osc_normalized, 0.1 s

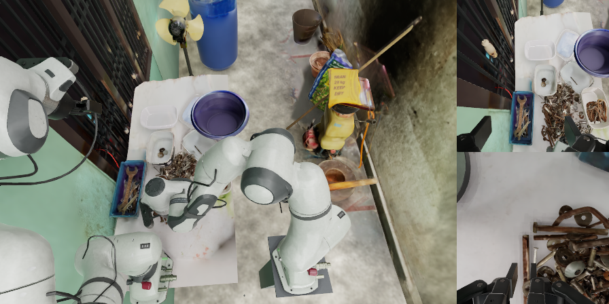R 185 214 53, -1 7 -100, 96 29 1, 20. L 344 350 616, 45 -1 -89, -4 -100 -1, 88. Camera -141 -42 1197, 49 -2 -87, -7 -100 -2

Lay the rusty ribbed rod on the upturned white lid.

[-0.014, 0.027, -0.040, 0.000, 0.000, 0.000, 0.55, 0.000, 0.000, 0.000, 0.000, 0.000, 0.000, -1.00]
